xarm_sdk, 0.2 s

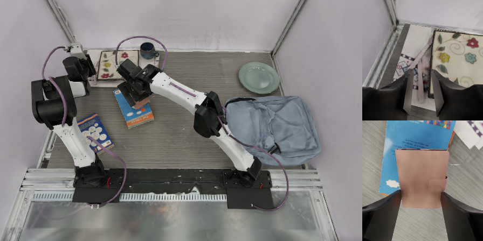R 334 159 109, 41 34 -84, 64 -77 0, 69. L 530 430 108, 95 19 -24, 20 -98 3, 30. Camera -184 -14 863, 47 -2 -88, 0 -100 2
right.set_servo_cartesian([333.7, 158.6, 109.4, 179.7, -32.5, 40.1])
right.set_gripper_position(671)
left.set_servo_cartesian([530.2, 430.0, 108.0, 172.5, -76.0, 18.8])
left.set_gripper_position(291)

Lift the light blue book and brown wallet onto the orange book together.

right.set_servo_cartesian([333.4, 158.4, 111.3, 179.8, -32.4, 40.2])
right.set_gripper_position(281)
left.set_servo_cartesian([511.0, 430.2, 63.4, 180.6, -66.8, 11.1])
left.set_gripper_position(287)
